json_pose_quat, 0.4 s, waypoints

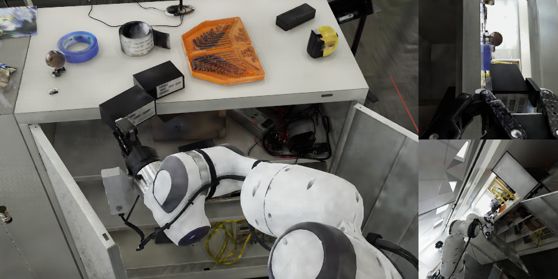R 616 457 43, 61 79 -1, 2 0 100, 49. Camera -28 6 855, 63 22 -75, 34 -94 0
{"arm": {"position": [0.616, 0.457, 0.043], "rotation": [0.223, 0.236, 0.670, 0.668], "gripper": 0.049}}

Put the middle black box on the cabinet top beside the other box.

{"arm": {"position": [0.647, 0.517, 0.053], "rotation": [0.210, 0.221, 0.682, 0.665], "gripper": 0.009}}
